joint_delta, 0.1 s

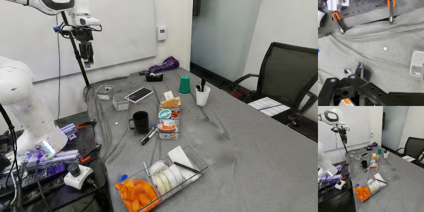R joints 3 -43 19 -150 6 100 29, 272 105 359, -12 -16 -98, 26 95 -18, 84. Camera 247 -725 626, 34 75 -57, 89 -45 -6

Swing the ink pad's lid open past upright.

R501520498505502518489500
